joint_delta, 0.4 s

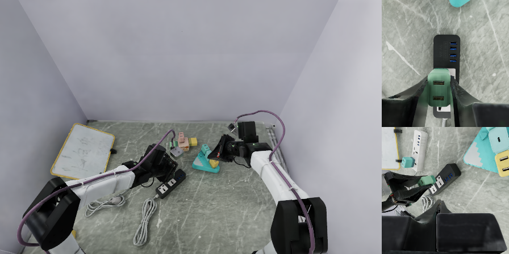R joints 7 94 74 -29 -35 28, 384 -149 194, 47 64 -61, 7 -72 -69, 0. L joints -37 102 65 -9 5 6, 354 25 88, 50 -49 -72, -70 -72 0, 27. Camera -61 -64 864, 67 0 -74, 1 -100 1

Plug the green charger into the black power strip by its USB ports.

L501530504495500501473
